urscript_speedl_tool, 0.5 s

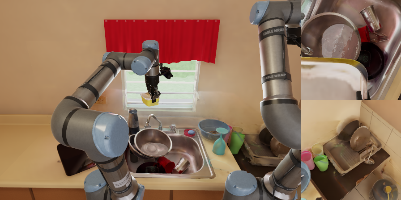R 644 163 917, 38 82 43, 75 0 -66, 87. L 17 424 978, 5 98 21, 42 17 -89, 4. Camera 875, 0 40 92, 100 0 0

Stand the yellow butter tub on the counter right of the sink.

speedl(in_tool([0.000, 0.000, 0.000, 0.00, 0.00, 0.00]), a=5) # right
rq_move(1) # right
speedl(in_tool([0.267, 0.088, 0.196, -0.02, 0.00, 0.05]), a=5) # left
rq_move(255) # left
